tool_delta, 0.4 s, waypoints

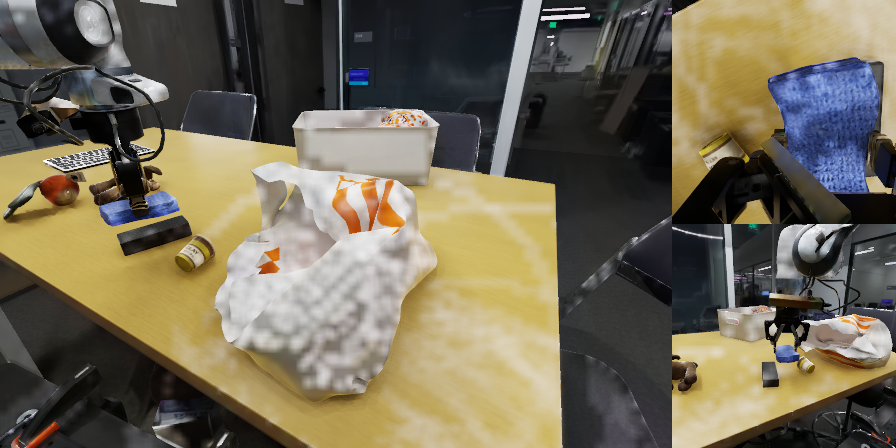R -350 231 534, -2 100 3, -56 -3 83, 57. Camera 333, -1 46 89, 100 1 0

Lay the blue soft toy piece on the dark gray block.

R487542523504500496461
